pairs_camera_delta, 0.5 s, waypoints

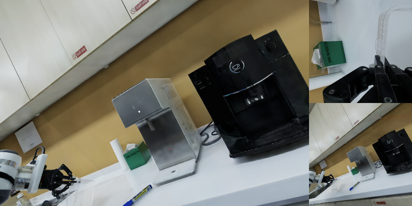R -341 345 782, 85 26 46, 2 86 -51, 5. Camera 272, -46 -89 3

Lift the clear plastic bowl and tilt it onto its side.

position x=-14 y=+19 z=+22 rotation rx=+20.9 ry=-0.1 rz=-15.6 grip=-5
